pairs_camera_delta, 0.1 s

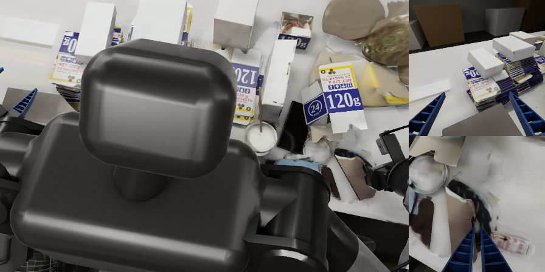R 459 99 1036, -10 -3 99, 95 -30 9, 9. L -458 -130 921, 50 -70 51, 85 50 -15, 101. Camera 1063, 0 -30 -95

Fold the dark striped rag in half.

R: position x=+4 y=+2 z=+16 rotation rx=+0.0 ry=-0.1 rz=+0.2 grip=-9
